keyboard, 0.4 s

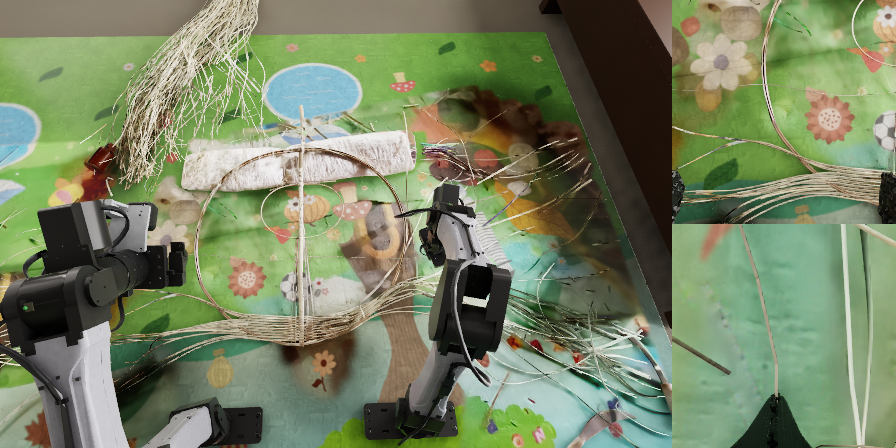R 276 903 335, 19 98 3, 29 -3 -96, 1. L -300 596 215, -4 86 51, 100 2 3, 94. Camera 917, 1 90 43, 100 -1 0

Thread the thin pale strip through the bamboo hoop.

R> a2 r19 w1 x1
